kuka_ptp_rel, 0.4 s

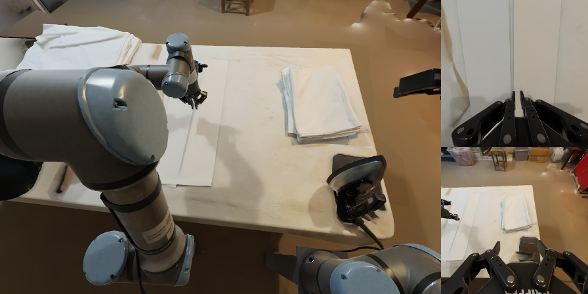R joints -71 -54 -111 -77 82 16, 377 -353 436, 48 2 -88, 1 -100 -2, 87. L joints -86 -115 -103 -52 90 4, 599 210 56, 0 -1 -100, 1 -100 1, 14. Camera 62 2 769, 43 9 -90, 11 -99 -4

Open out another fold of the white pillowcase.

L: PTP_REL {A1 0.32, A2 -2.66, A3 -1.03, A4 3.39, A5 -0.02, A6 2.11}
L: GRIP(13.9)
